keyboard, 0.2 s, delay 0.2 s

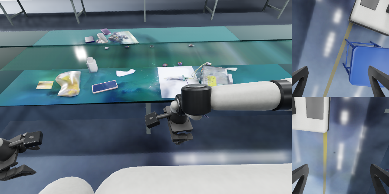R 98 475 285, -1 100 1, -13 -1 99, 89. L -410 517 200, 28 95 10, 35 -1 -94, 89. Base. Camera 630, -1 71 70, 100 2 0

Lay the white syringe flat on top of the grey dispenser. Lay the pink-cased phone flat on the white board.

B 10 -2 0.0
